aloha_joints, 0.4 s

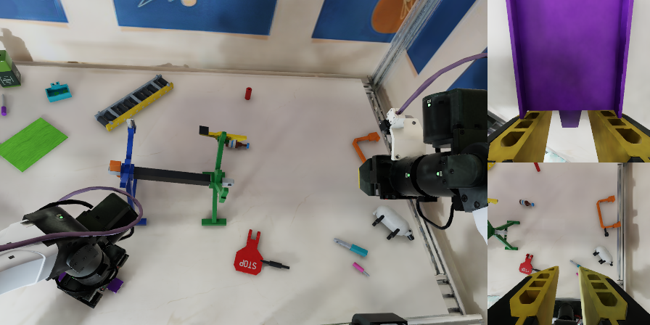R joints -2 64 75 -72 -1 -1, 253 -313 239, 47 0 -89, 0 -100 0, 26. L joints -39 80 39 -49 0 -99, 156 178 17, 0 0 -100, 87 -49 0, 47. Camera -1 -2 699, 53 -14 -84, -8 -99 12
[-0.688, 1.395, 0.689, -0.857, -0.008, -1.735, 0.51, -0.032, 1.121, 1.313, -1.263, -0.020, -0.026, 0.28]

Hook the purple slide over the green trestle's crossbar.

[-0.694, 1.381, 0.714, -0.919, -0.007, -1.710, 0.13, -0.032, 1.121, 1.313, -1.263, -0.020, -0.026, 0.28]
